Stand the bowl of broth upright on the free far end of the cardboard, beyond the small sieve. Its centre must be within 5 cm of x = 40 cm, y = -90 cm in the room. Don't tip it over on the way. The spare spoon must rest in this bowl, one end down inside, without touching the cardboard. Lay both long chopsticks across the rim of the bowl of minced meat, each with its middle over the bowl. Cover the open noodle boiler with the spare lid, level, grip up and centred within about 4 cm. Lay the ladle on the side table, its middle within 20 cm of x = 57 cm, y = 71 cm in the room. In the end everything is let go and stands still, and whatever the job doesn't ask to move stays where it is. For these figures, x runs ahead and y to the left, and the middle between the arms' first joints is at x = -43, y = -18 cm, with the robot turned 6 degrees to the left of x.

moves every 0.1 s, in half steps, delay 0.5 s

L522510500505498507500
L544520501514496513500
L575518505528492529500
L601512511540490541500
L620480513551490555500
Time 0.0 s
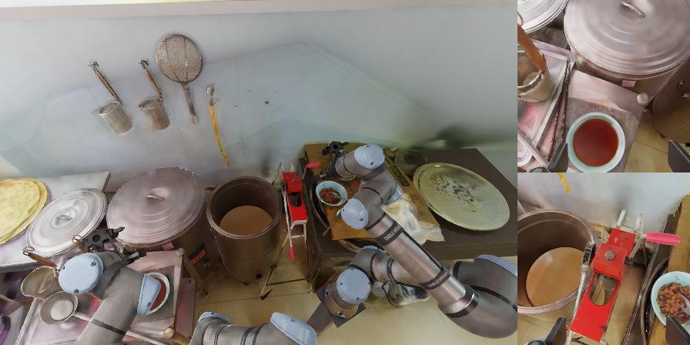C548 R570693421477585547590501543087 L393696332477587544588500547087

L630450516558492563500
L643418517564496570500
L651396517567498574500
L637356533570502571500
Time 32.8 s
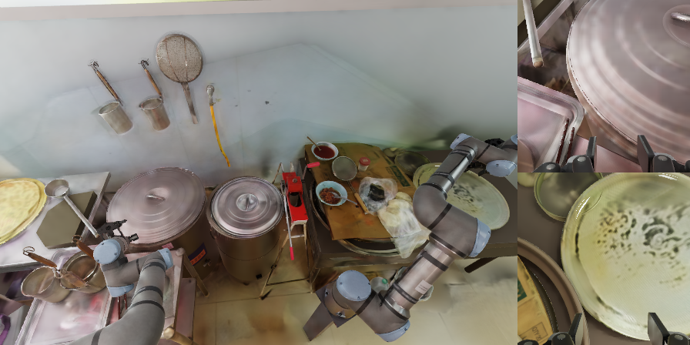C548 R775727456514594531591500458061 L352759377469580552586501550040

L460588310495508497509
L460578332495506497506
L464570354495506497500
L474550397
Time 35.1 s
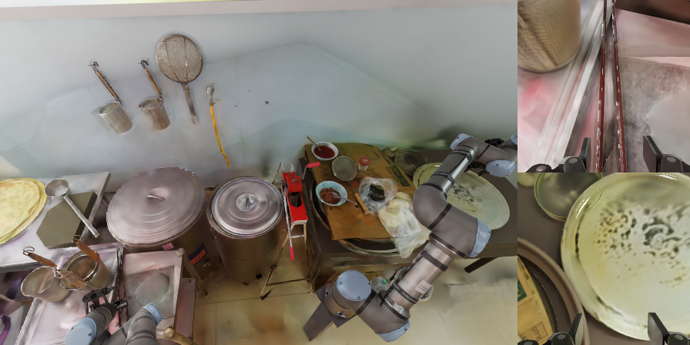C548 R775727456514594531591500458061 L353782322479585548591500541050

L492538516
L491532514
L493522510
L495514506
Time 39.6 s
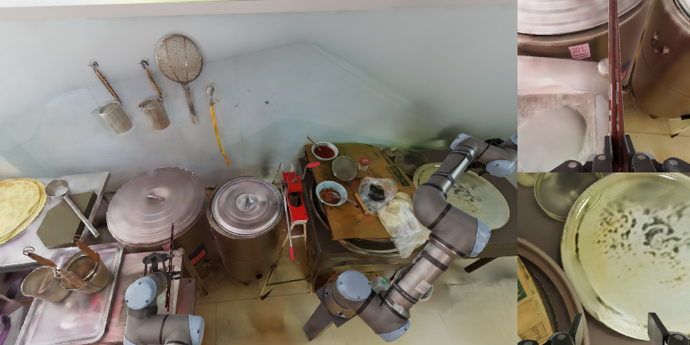C548 R775727456514594531591500458061 L415753342492587548599500517013

L764468573502538501490
L765468576502538501490
L765468576502538501490
L764470578500538500490
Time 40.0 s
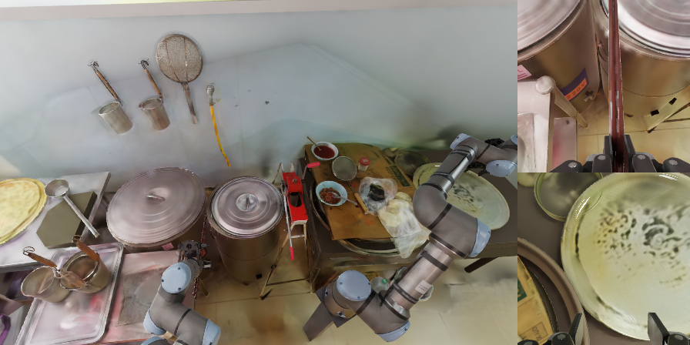C548 R775727456514594531591500458061 L446748352499587548600500501013

L763470580500538500490
L762474588500538500490
L759478593501538498490
L754484604501536498490
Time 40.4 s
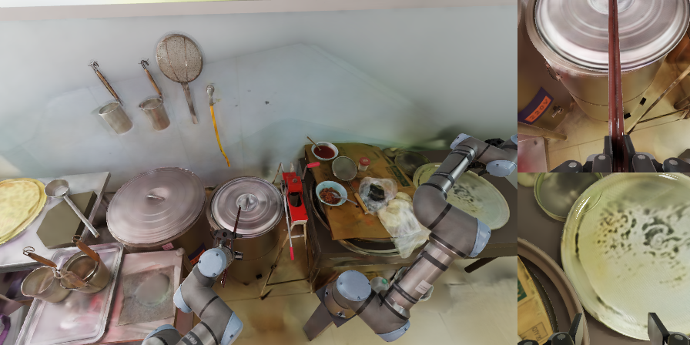C548 R775727456514594531591500458061 L477744361507587548599501485013

L748488612501534498490
L736496624500532500490
L725502632500530500490
L710510645500528500490
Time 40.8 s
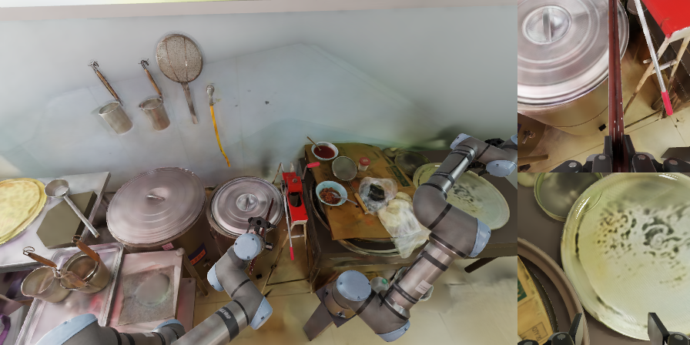C548 R775727456514594531591500458061 L508741371514587546595501470013

L699516655500524500490
L682524667500522500490
L670530677500520500490
L661536683500518500490
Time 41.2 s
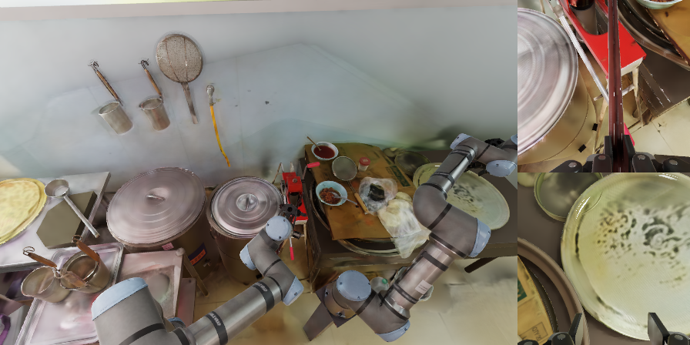C548 R775727456514594531591500458061 L538739384521587544590501457013

L655540690500516500490
L645548687500514500490
L639554682500514500490
L620574662500510500490
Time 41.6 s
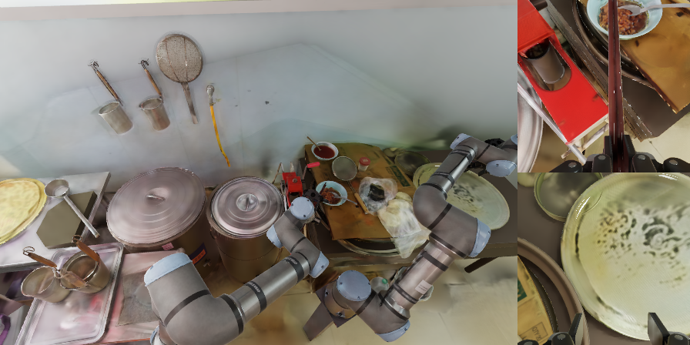C548 R775727456514594531591500458061 L562740402525587541585501447013

L604592643500508500490
L582602615
L564606593
L543582563
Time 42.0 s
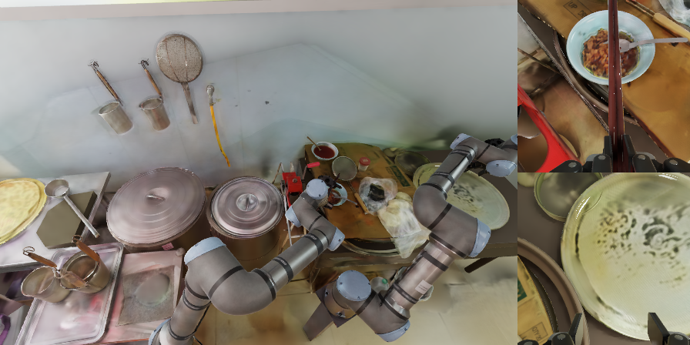C548 R775727456514594531591500458061 L582745424528587540581501441013

L526556539
L512532521
L506516512
L502506505
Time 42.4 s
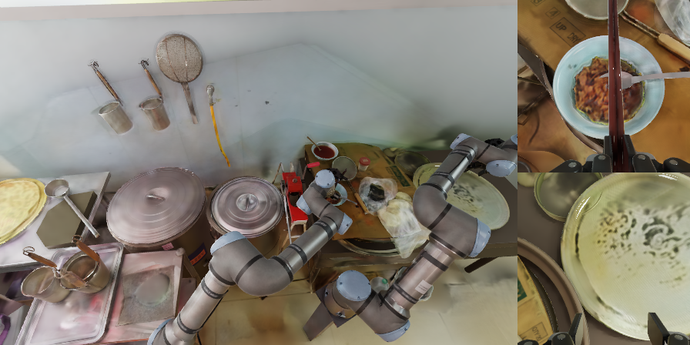C548 R775727456514594531591500458061 L595754442530587539579500438013

hold
hold
hold
hold
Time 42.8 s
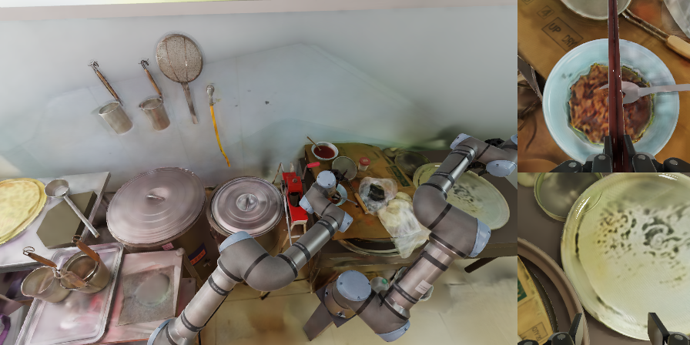C548 R775727456514594531591500458061 L599762448530587538579500438013

L498518508
L496536518
L497542521
L498544519
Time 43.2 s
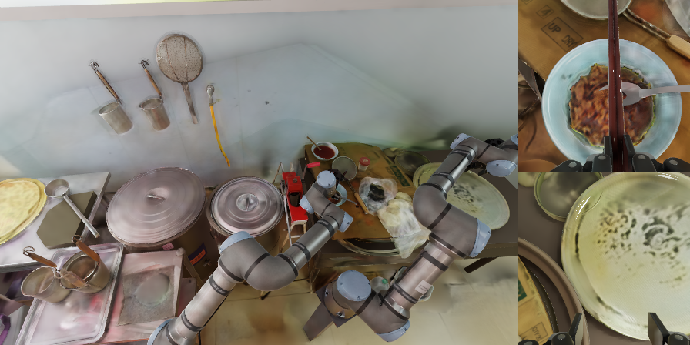C548 R775727456514594531591500458061 L599763449530587538579500438013

L498540513
L499536506
L500524504
L499518502
L500512500500500500514
L500506500500500500514
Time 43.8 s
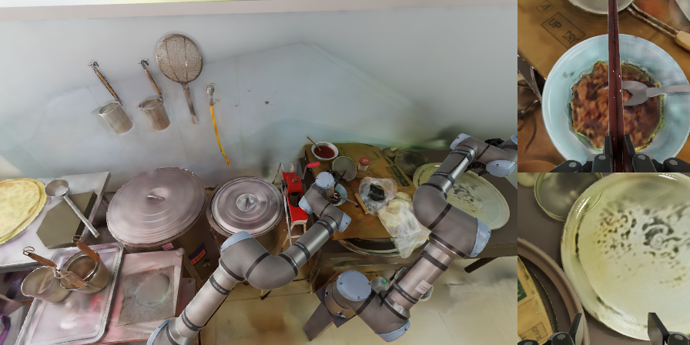C548 R775727456514594531591500458061 L599768451530588538579501438013

L500504500500500500514
L500504500500500500514
L497474496500500500511
L495444493
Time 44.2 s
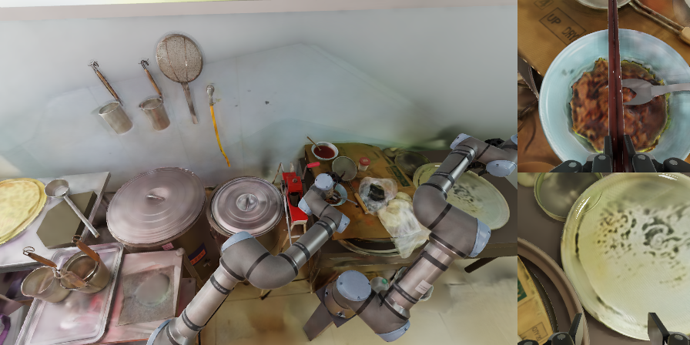C548 R775727456514594531591500458061 L599771452530587538579500438013

L491406478500500500507
L489368464500500500507
L485346435501500498524
L481338406500500500524
